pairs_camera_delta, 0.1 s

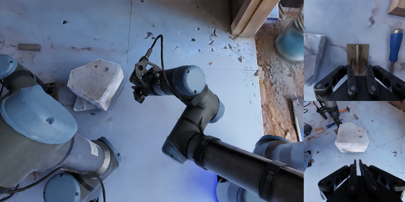R -57 -54 846, -52 0 86, 43 -87 26, 12. L -453 -23 1009, 2 28 96, -98 20 -4, 35. Camera 973, -1 -29 -96

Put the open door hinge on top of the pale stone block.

R: position x=+0 y=+0 z=+0 rotation rx=+0.0 ry=+0.0 rz=+0.1 grip=+1 | L: position x=+0 y=+1 z=+2 rotation rx=+0.0 ry=+0.0 rz=+0.0 grip=+1
